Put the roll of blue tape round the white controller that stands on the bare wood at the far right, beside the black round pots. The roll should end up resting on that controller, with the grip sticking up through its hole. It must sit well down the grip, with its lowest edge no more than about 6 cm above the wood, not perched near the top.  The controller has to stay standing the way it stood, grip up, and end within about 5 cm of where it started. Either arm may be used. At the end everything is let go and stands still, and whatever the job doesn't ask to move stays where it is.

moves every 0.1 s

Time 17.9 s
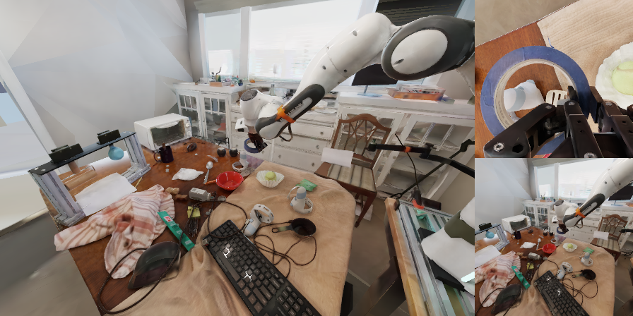C530 R527608453520588543558525422017e596497357

R473512533501491500490
R476511530501492500490
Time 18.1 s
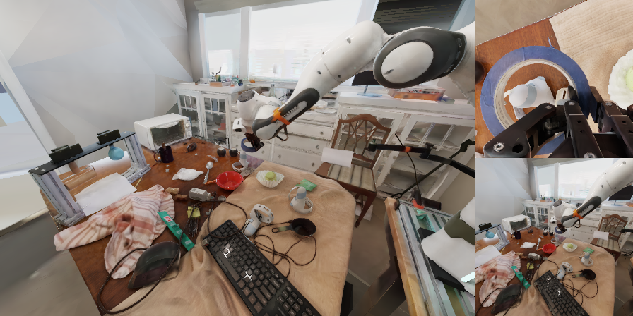C530 R524608457518588544560526425017e595501358

R478510527501492500490
R481509524500493499490
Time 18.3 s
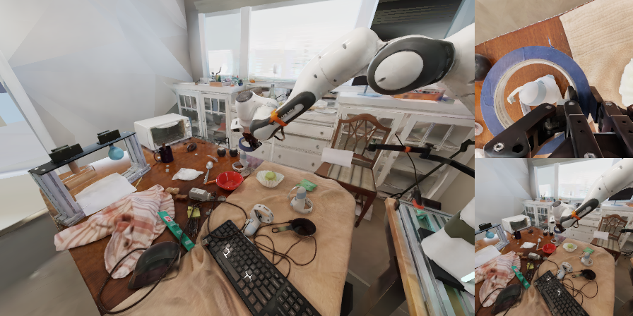C530 R521609460517587546563526427017e594504360

R485509521500494499490
R487509519499495500490
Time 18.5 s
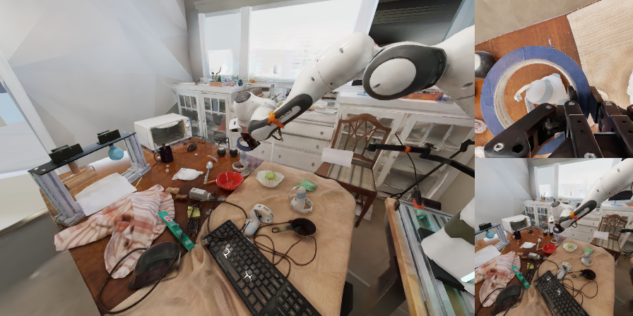C530 R519609462516587547564527428017e593507360

R490509518499496500490
R491508516499496500490
